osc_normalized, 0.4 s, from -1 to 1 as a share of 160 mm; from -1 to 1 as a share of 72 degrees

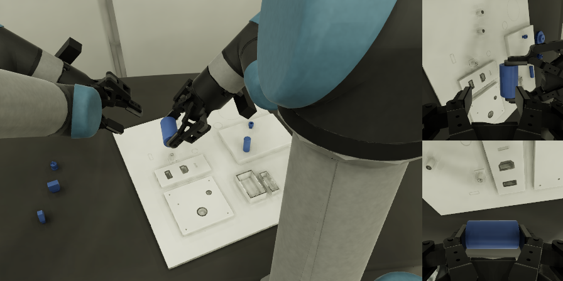R 456 -5 121, -1 66 -75, -100 -2 -1, 56. L 464 83 159, 0 -70 -71, -3 -71 70, 51. Camera -127 22 700, 68 -13 -72, -17 -98 1

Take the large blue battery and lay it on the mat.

[0.041, 0.130, 0.032, 0.027, 0.002, -0.010, -0.01, 0.000, -0.018, 0.010, -0.003, 0.009, 0.002, -0.20]
